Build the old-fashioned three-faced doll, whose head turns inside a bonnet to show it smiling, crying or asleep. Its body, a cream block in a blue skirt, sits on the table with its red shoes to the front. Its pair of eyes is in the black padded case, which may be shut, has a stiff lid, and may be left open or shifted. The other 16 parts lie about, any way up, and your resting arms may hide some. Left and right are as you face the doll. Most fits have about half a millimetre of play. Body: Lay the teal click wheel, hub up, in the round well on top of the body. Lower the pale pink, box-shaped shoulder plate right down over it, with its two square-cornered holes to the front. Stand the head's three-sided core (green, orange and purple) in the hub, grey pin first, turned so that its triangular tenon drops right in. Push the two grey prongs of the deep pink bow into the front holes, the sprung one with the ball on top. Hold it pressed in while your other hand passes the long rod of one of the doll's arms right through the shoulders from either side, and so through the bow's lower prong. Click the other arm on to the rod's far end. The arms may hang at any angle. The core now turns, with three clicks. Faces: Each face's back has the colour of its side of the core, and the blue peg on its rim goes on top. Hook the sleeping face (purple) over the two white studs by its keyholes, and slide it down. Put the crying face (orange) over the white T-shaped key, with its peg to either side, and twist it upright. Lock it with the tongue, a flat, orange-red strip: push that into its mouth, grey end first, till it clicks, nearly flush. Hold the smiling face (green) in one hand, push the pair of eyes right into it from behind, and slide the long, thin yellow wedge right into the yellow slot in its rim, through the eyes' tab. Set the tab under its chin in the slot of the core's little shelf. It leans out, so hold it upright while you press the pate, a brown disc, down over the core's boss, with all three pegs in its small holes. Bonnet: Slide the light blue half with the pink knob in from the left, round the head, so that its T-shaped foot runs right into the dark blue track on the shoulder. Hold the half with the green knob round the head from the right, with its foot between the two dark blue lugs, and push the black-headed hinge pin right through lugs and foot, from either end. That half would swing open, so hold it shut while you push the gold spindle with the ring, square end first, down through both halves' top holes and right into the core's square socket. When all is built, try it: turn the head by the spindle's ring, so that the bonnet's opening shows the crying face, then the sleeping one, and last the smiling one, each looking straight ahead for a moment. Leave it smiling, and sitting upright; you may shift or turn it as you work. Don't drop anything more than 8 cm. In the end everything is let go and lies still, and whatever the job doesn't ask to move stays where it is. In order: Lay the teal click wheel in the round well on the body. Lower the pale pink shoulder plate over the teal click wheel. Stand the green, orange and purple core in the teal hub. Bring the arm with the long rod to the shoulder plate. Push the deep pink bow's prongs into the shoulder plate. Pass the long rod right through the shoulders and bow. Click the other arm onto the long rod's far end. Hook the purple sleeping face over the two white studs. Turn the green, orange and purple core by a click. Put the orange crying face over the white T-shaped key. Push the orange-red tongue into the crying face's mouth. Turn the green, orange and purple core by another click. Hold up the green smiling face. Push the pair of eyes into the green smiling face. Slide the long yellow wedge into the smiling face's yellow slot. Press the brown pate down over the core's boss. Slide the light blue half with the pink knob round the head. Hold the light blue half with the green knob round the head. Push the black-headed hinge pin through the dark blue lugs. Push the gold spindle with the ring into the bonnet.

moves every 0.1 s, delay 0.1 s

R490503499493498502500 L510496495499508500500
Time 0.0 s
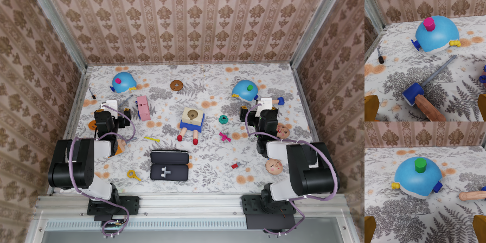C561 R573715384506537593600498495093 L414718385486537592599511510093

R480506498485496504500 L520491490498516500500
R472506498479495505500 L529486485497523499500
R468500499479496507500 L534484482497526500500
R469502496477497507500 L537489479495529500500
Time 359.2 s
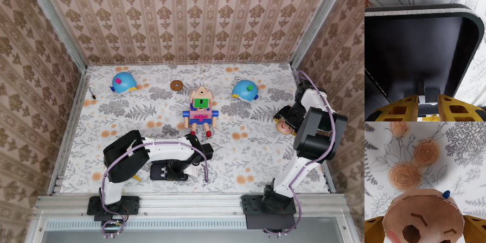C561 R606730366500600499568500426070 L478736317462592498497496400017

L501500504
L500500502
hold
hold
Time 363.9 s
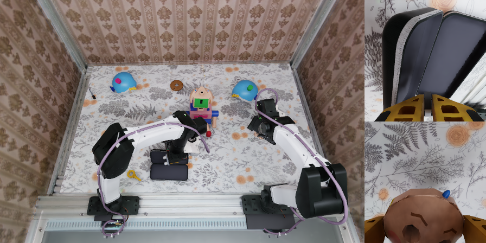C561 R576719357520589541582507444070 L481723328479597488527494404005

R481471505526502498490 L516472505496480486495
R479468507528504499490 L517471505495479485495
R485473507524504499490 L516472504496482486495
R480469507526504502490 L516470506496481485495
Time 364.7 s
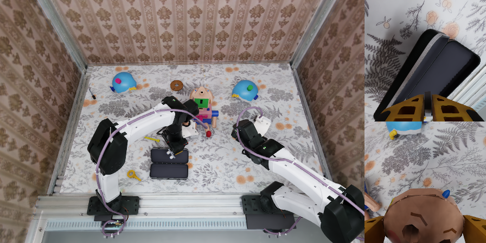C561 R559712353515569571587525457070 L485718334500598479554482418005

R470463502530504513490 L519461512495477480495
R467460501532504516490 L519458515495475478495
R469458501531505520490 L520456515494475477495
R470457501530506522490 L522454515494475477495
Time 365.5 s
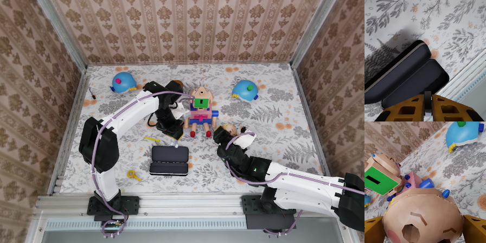C561 R535701348494535593578560483070 L487707343533591474576458450005

R470460498520504531490 L522446521494478473495
R469459497519503532490 L522444522494479472495
R469459496517502534490 L523442522494480472495
R470461495515501535490 L522440523494481471495
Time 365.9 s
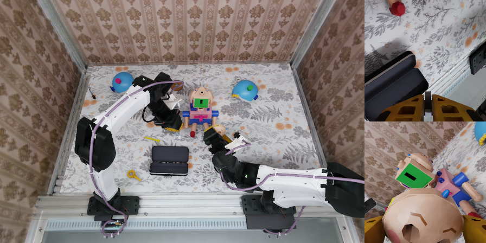C561 R523695346485518597563577495070 L489701349552582475577443472005

R472461494512501535490 L522437523494482471495
R472461494511500535490 L520435524494483470495
R472460493509499536490 L520434521494484470495
R471458494507498537490 L520435517495486470495
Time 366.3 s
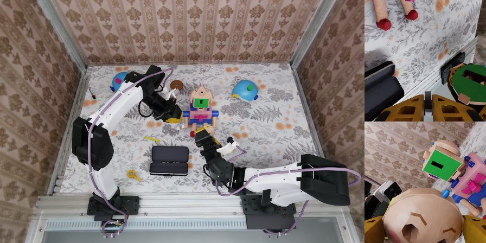C561 R513691343478505597543590505070 L492693355569569480570429494005

R480459496506499531490 L518442510498491475495
R482462497504499530490 L517452498500495480495
R484469498503499527490 L515463489500498484495
R481473498502499525490 L513469486501500487495
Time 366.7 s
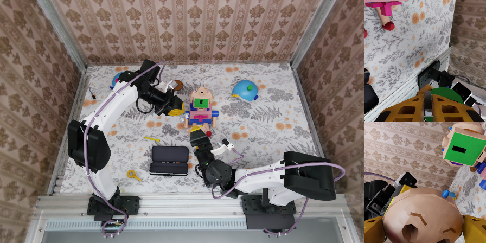C561 R505684341475496597521597509070 L494685359580558486559419505005

R485476498501499521490 L513469487502501488495
R490478503501500517490 L513469491504502488495
R494480507501500514490 L511471493504502489495
R495483509501501511490 L509472495504502489495
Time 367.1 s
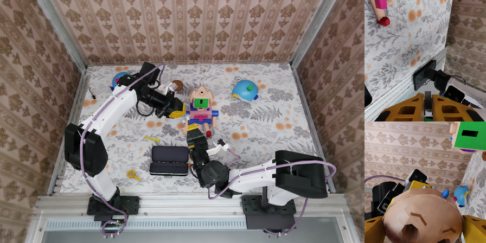C561 R501681341473493596508599510070 L495684357582556487557418507005

R495485510501501509490 L509472494504502490495
R494485512501500508490 L508472494504502490495
R494486513501500508490 L508472494504502490495
R493488511501499506490 L507475494503502491495
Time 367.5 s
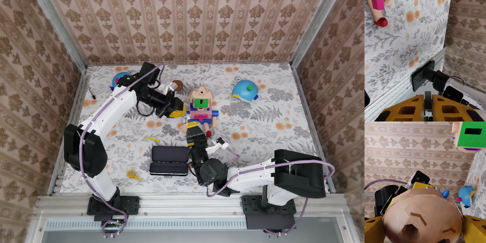C561 R500679342475492597502600509070 L496683357583554488555417507005

R493490507501499505490 L505483496502502493495
R493491505501499503490 L504493498500502497495
R493492504501499503490 L502499500
R494492504502499502490
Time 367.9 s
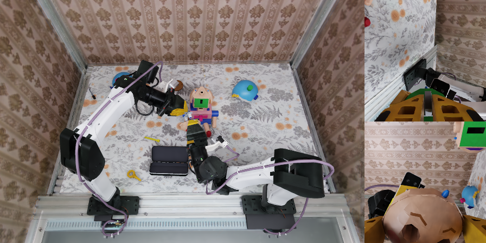C561 R500679344476491597499600509070 L498677355586549487550413503005

R494492504501499502490 L500502502
R496492503 L500502502
R498493502 L500502502
R499497501 L500502502
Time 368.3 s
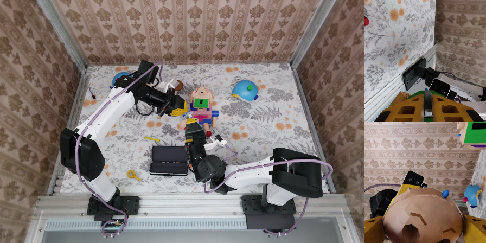C561 R499677344475490596498600510070 L498677355586549487549413503005

L500502502
L500502501
L499504501
L499503500
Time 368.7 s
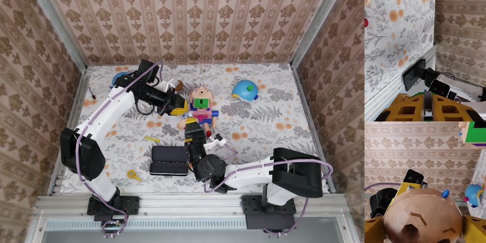C561 R498677345475490596498599510070 L498676355587548487549413503005

L499502500
hold
hold
hold
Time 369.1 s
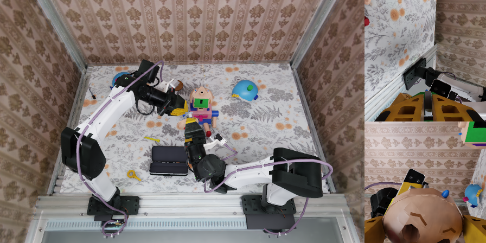C561 R498677345475490596498600510070 L498677355586549487550413503005

hold
L500502499500499500495
L500503497500498500495
L501503496
L501504494500497499495
L502502493501497499495
L501499492502497499495
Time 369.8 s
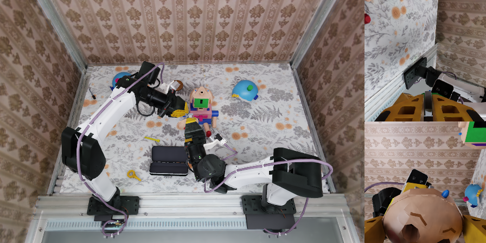C561 R498677345475490596498600510070 L498679354586549486550414505005

L501494493503497498495
L501494493504497498495
L501495493503498499495
L501497493503498499495
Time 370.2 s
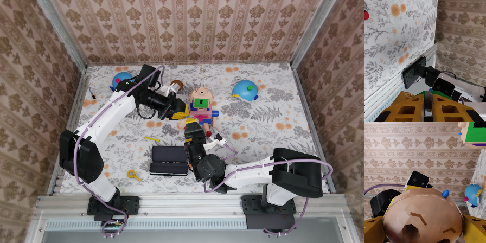C561 R498677345475490596498600510070 L499679352586548486550413506005

L500498495502498500495
L499498496502497500495
L499497498503498499495
L499497498503498499495
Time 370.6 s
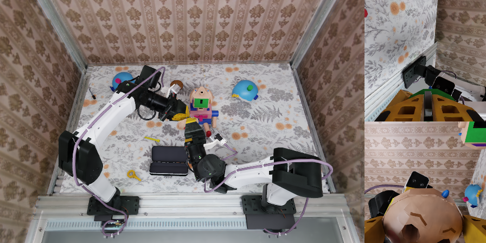C561 R498677345475490596498600510070 L499679351586548486550413506005

L499497498503498499495
L499497498503498499495
L500497499502498500495
L500497500
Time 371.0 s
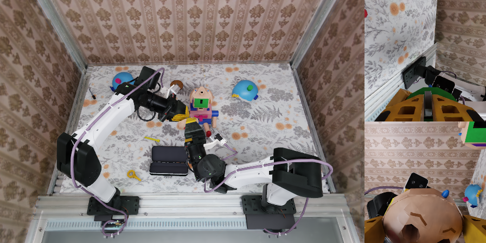C561 R498677345475490596498600510070 L499679351587548487549413505005

hold
hold
hold
hold
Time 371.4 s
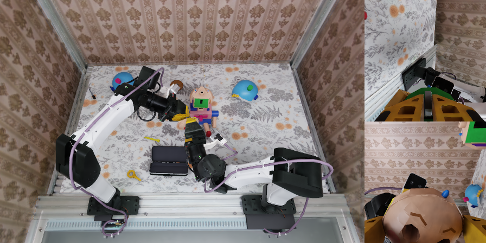C561 R498677345475490596498599510070 L499678351587549489549413505005

hold
L500500498
L500500498
L501500497
L501499496
L502500496
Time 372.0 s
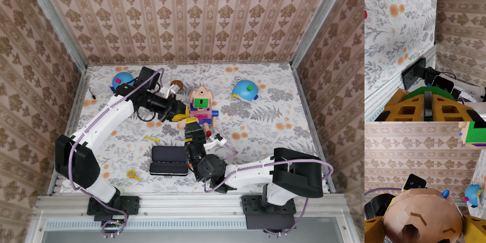C561 R498677345475490596498599510070 L499678350587549489549413505005

L502500496
L502501496
L502501495
L502501494
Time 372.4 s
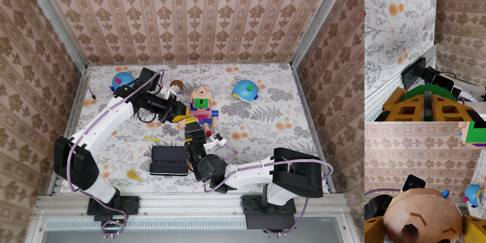C561 R498677345475490596498599510070 L500678349587549489549413504005

L502502492
L502502492
L502502491
L502502491
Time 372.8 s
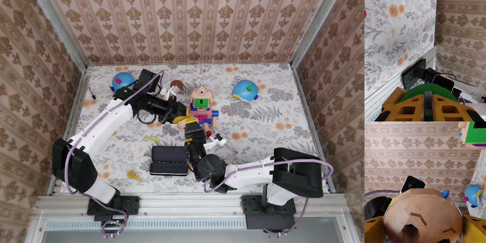C561 R498677345475490596498600510070 L500678349587549491549413504005

L503502491498503500495
L503502491498503500495
L503502491498503500495
L503502491498503500495
L503502491498503500495
L502502491498503500495
L502502491498503500495
L502502492498503500495
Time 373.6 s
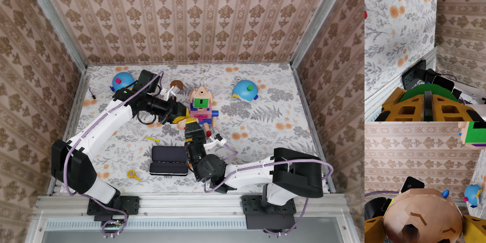C561 R498677345475490596498600510070 L500678349587549492550413504005

L502502492498503500495
L502501493498503500495
L502501493498503499495
L502501493498503499495
L502501493498503500495
L502501493498503500495
L502501493498503499495
L502501493498503499495
L502501493498503500495
L502501493498503500495
L500501494496504499495
L499502496494505499495
L501502494494505499495
L502502491495505499495
L503502490495505499495
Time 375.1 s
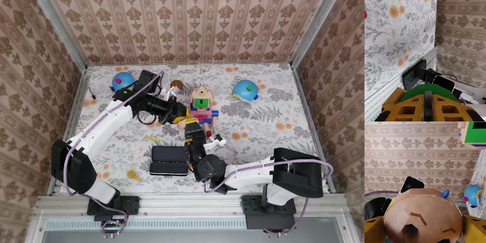C561 R498677345475490596498600509070 L500678348587549492550413504005

L503502488495505499495
L503502488495505499495
L503502488495505499495
L503502489495505499495
L503502488495505499495
L503502488495505499495
L503502489495505499495
L503502489495505499495
L503502489495505499495
L503502489495505499495
L503502489494505499495
L503502489494505499495
L503502489494505499495
L503502489494505499495
L502502489494505499495
L502502489494505499495
L501502491494504499495
L500502494494504499495
L499502496493503499495
L499502496493503499495
L499502496493503499495
L499502499494502499495
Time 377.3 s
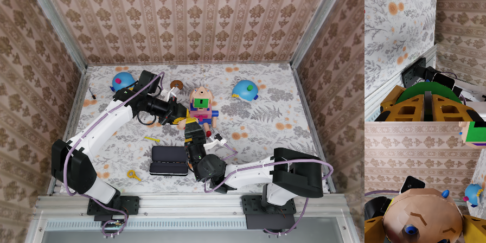C561 R498677345474490596498599510070 L500678347587549490549413504005

L499502502496501499495
L499502501495502500495
L500502500495502500495
L500502499495501500495
